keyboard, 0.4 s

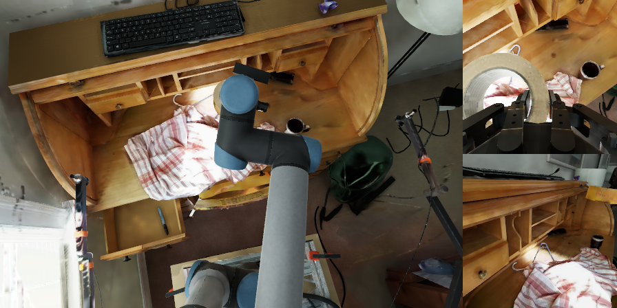R 47 696 409, 11 89 45, 95 5 -32, 24. Camera 1260, 0 94 33, 100 0 0

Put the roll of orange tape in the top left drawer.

> a12 f10 s11 q1 x24
